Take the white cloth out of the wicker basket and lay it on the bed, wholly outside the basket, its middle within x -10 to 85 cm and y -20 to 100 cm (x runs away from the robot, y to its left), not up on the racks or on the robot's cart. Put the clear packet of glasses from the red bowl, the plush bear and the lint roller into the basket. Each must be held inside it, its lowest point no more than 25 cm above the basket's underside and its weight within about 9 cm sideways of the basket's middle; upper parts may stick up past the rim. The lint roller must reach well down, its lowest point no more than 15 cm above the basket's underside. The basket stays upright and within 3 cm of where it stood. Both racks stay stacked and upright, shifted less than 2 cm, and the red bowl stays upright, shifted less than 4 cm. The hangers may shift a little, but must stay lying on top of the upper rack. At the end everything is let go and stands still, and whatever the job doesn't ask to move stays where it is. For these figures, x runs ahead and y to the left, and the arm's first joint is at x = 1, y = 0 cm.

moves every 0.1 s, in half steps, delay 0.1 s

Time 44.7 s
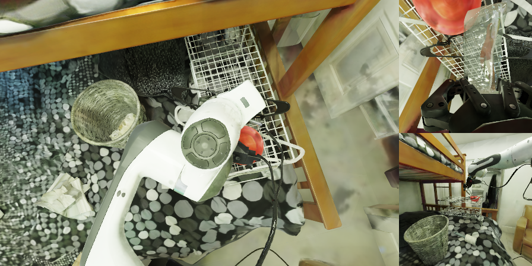C574 R513649317520583551402514516050e451607175

R329560505472438475490
R333558505472438475490
R332558503474436474490
R335558504476436475490
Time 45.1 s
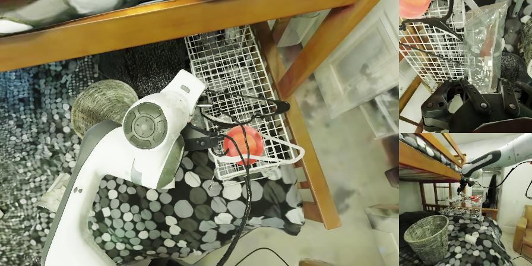C574 R484658320513588546404523483050e444604174

R337558504478434474490
R340558505478434474490
R341558506480432473490
R344558510482432473490
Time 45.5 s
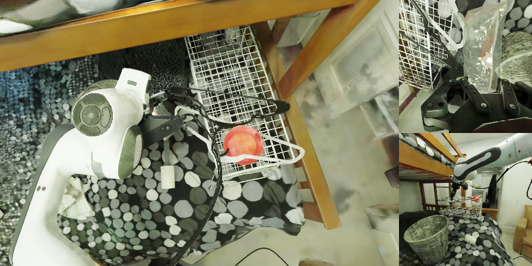C574 R452669321507591541421530447050e438604176

R345562516484432472490
R347568522485432474490
R350572527487432473490
R351576531488432474490
